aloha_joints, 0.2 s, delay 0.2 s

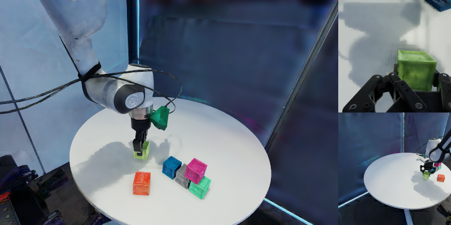R joints -15 32 8 -127 -13 159 -118, 538 -60 58, 1 -1 -100, -85 -53 0, 54. Camera 189 -421 509, 73 50 -47, 60 -79 9
[-0.268, 0.551, 0.136, -2.224, -0.226, 2.782, -2.056, 0.61]

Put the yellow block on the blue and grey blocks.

[-0.409, 0.462, 0.107, -2.092, -0.083, 2.551, -1.986, 0.15]
